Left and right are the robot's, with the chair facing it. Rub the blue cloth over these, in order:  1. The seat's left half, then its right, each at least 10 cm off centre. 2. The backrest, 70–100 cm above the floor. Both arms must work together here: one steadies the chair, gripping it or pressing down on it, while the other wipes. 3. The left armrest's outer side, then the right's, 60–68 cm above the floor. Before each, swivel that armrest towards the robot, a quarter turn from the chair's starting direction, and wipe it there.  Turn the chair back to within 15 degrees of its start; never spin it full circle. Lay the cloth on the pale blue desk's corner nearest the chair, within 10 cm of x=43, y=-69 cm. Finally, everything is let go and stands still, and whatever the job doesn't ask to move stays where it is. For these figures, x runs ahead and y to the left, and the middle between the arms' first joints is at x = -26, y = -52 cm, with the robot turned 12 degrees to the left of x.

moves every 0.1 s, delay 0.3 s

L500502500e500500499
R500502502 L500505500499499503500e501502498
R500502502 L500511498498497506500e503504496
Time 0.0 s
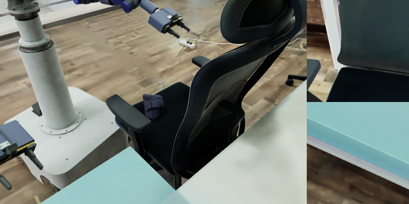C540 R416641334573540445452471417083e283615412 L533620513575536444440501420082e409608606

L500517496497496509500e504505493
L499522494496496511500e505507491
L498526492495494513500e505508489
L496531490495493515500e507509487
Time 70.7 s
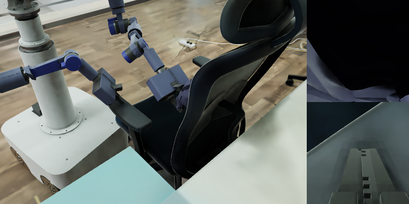C540 R464674449558581507512500401000e349625397 L528650416555557439425501434043e467623545

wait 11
R499495499
R498489498
R498487498
R499487499
R499487499
R499486499
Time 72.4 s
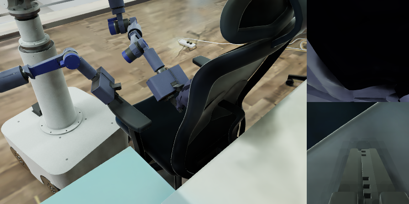C540 R463672449558582507512500401000e349625397 L528650416555557439425501434043e467623545

R499487499
R497489497 L506499500500498500490
R496489496 L512498500500497500490
R496489496 L514499500500496500490
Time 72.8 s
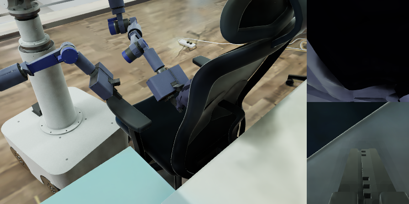C540 R462665448557582507512500401000e349625396 L528650416555557439425501434043e467623544

R495489496 L514498500500496500490
R495489495 L514498500500496500490
R495489495 L514498500501496500490
R495489496 L514498499501497500490
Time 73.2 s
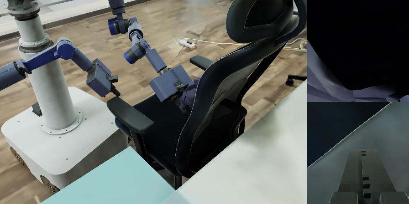C540 R460660447558582507512500401000e349625394 L533650416558557442429501430043e468622542

R497493498 L509498499
R497497495500500500540 L509498501500498500490
R496497491500501499540 L512500503500496500490
R496496489500501499540 L514500503500496500490
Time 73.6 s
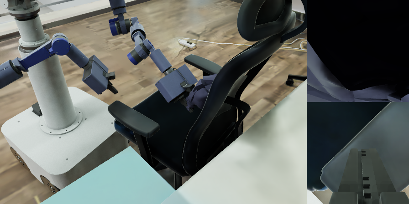C540 R458657445558582507512500401000e348624393 L538649416560558445432501427043e470621539

R495496489500501500540 L514499503500497500490
R495496490500501499537 L514499503500497499490
R495496490500501499520 L514499503500496499490
R495497490500501500505 L514499503500496500490
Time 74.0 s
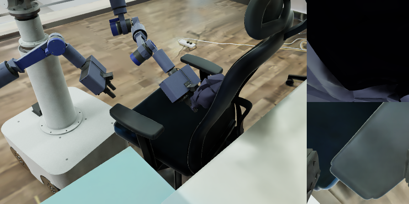C540 R457655441558581506511500401061e346624390 L543649417562558448436500423043e471620538

R496497491 L512499503500497500490
R495497491500501499500 L512499504500497500490
R495497490 L513500505500497500490
R495497489 L513500506499496500490
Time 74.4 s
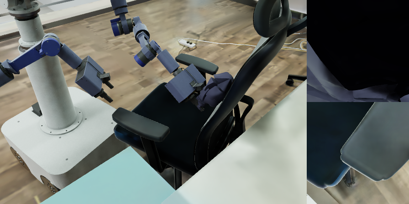C540 R455653437559580506510500400082e344624387 L548649418565558451440501420043e473620536

R495496489500501500500 L513499506500496500490
R495496490500502499500 L513499506500496500490
R495496490 L514499506500496500490
R495496489 L514500506500497500490
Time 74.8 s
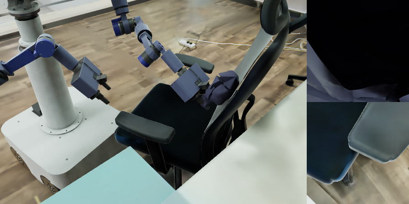C540 R453651432560580505508500400082e341624383 L554649420568558455444501417043e474619536

R496497491500501500500 L511500505500497500490
R496497492500501499500 L510500506500497500490
R496497490500501499500 L511499507500497500490
R495497489 L512499508500496500490
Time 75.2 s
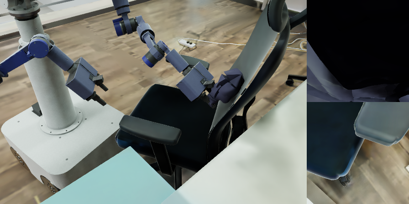C540 R451650429561579504507500400082e339623380 L559649423570558458448500414043e476618535

R495496490499501499500 L512500509500496500490
R495496489 L512500509500496499490
R495496489500501500500 L512499508500496499490
R495496489500502500500 L512500508500496500490
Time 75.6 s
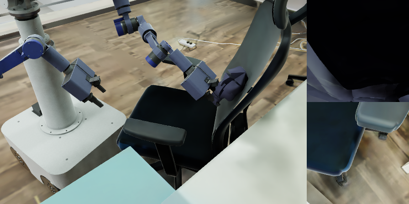C540 R449648424562578503506499400082e336622377 L564649426572558462453500412043e477618534

R496497492 L510500507500497500490
R496498492500501499500 L509499508500497500490
R495497490 L510499510500496500490
R495496489 L510500510500496500490
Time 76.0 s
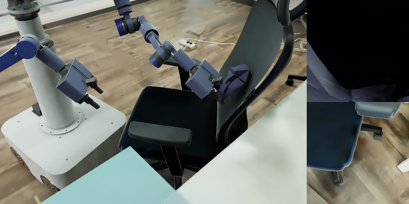C540 R447646419562578501504499400082e334621374 L568649430574558466458501409043e479617534

R495496489500501499500 L511500511499496500490
R495496490 L511500511499496500490
R495496489500501499500 L511500511500496500490
R495496489 L510500510500496500490
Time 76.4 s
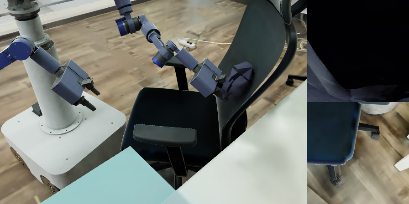C540 R445645416563578501503499400082e331620371 L571649433576558469462501408043e480617535

R496497492500501500500 L508500508500497500490
R496497492 L508500510500497500490
R495496490500502499500 L508500512500496500490
R495496489 L508500512500496500490
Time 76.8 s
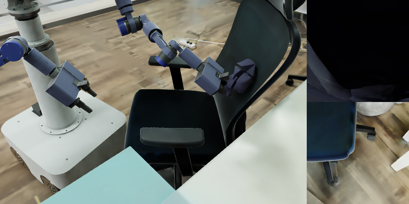C540 R443643411564577500501499400082e328618367 L576649437577557473467501406043e481617535

R495496489 L508500512499496500490
R495496489500501499500 L509499513499495500490
R495496489 L509500513500495500490
R495497490 L508500513500496500490
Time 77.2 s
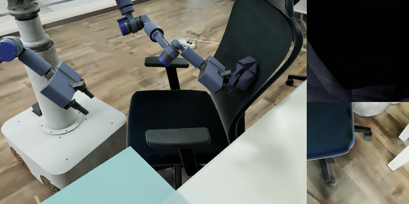C540 R441642407564576499499499400082e326617364 L579649441579557477471501404043e481617536

R496497492500501500500 L506500510
R496497492 L505500510500497500490
R496497490500501499500 L506500513500496500490
R495496489e495490485 L506500514499495501490
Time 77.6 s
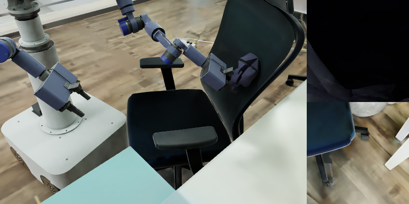C540 R439640403565576498498499400082e323614360 L582649447580557481476501403043e482617537

R494496489500501499500e496489484 L506500514499495501490
R495496489 L506500514500495500490
R495496489499502500500 L506500514500496500490
R495496489 L506500514499496500490
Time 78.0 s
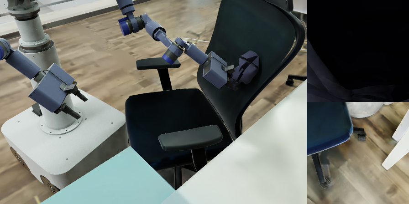C540 R437639399566575497496499400082e320611355 L584649451580558485481501402043e482618538

R497497493e496491489 L505500511499497500490
R497497492500501499500e495489487 L503501511500497500490
R495496490 L503501514500496500490
R494496489 L504500515500495500490
